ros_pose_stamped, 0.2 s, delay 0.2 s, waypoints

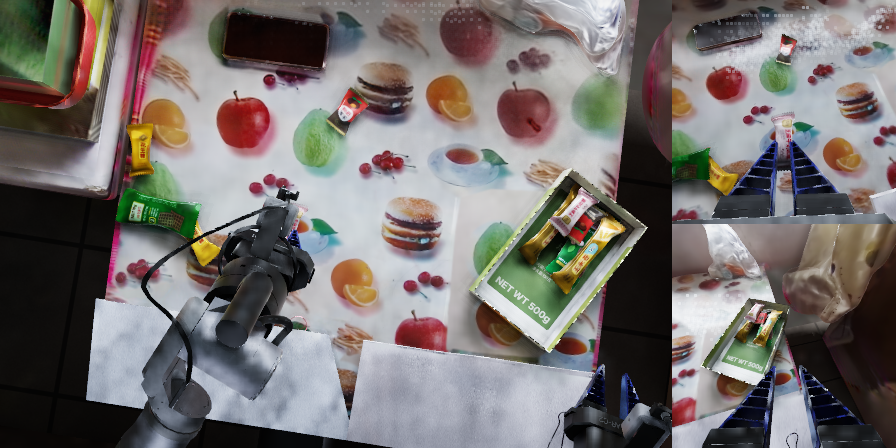R 255 -299 144, 79 -17 -59, -21 -98 0, 33. L 386 181 99, 55 -14 -82, -22 -97 1, 17. Camera 363 105 1084, 4 1 -100, 15 -99 0
right_pose: {position: {x: 0.2549, y: -0.2986, z: 0.1442}, orientation: {x: 0.886, y: -0.091, z: 0.453, w: 0.048}}
right_gripper: {position: 0.0328}
left_pose: {position: {x: 0.3856, y: 0.1814, z: 0.0993}, orientation: {x: 0.949, y: -0.106, z: 0.296, w: 0.039}}
left_gripper: {position: 0.0170}

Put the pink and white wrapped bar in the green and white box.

right_pose: {position: {x: 0.2549, y: -0.2990, z: 0.1442}, orientation: {x: 0.886, y: -0.091, z: 0.453, w: 0.048}}
right_gripper: {position: 0.0330}
left_pose: {position: {x: 0.3741, y: 0.0981, z: 0.1523}, orientation: {x: 0.941, y: -0.128, z: 0.309, w: 0.057}}
left_gripper: {position: 0.0013}
